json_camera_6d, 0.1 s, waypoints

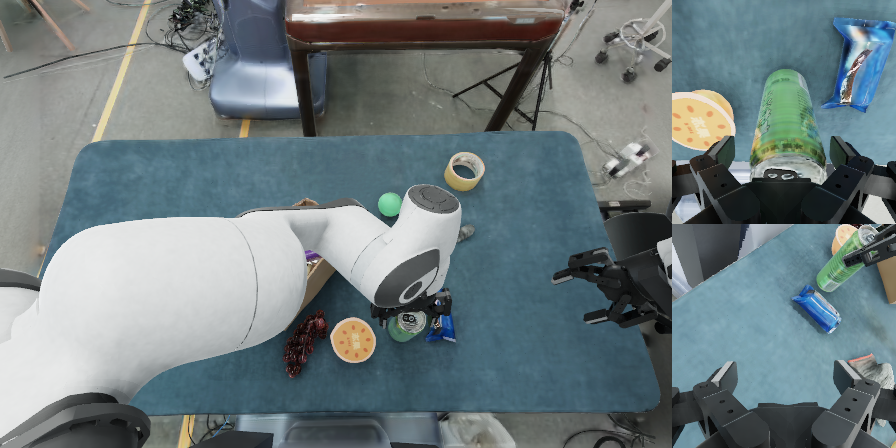R 434 138 658, -53 45 72, -65 -76 0, 85. L 141 195 712, 3 70 71, 100 -4 -1, 85. Camera 847, -2 -41 -91
{"right": {"position": [0.434, 0.138, 0.658], "rotation": [-0.552, 0.465, -0.692, -0.646, -0.763, 0.002], "gripper": 0.085}, "left": {"position": [0.141, 0.195, 0.712], "rotation": [-0.019, -0.710, 0.704, 0.999, -0.035, -0.009], "gripper": 0.085}}

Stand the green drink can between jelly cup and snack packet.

{"right": {"position": [0.435, 0.138, 0.658], "rotation": [-0.556, 0.459, -0.693, -0.641, -0.768, 0.006], "gripper": 0.085}, "left": {"position": [0.138, 0.193, 0.708], "rotation": [-0.013, -0.717, 0.697, 0.999, -0.032, -0.014], "gripper": 0.085}}
